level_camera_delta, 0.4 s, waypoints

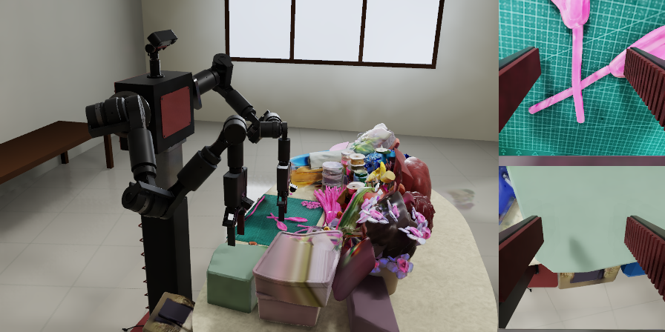R -41 721 1332, 0 100 0, -35 0 -94, 66. L 135 861 1778, 0 100 -1, -20 -1 -98, 67. Camera 888, 0 34 94, 100 0 0

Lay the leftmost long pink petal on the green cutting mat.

R500499501500500500491 L501508501501500501492
